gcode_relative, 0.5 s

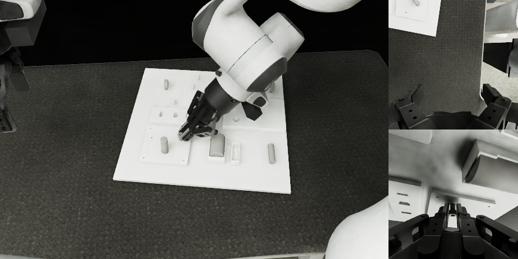R 479 -9 40, -6 63 -78, -99 -10 0, 12. L 323 255 296, -4 -1 -100, -100 -1 4, 85. Camera -124 14 706, 67 -4 -74, -8 -100 -1

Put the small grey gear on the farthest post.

T1 G91 G1 X-1.3 Y-1.0 Z0.9 A-0.1 B-0.7 C-0.5 S27.2
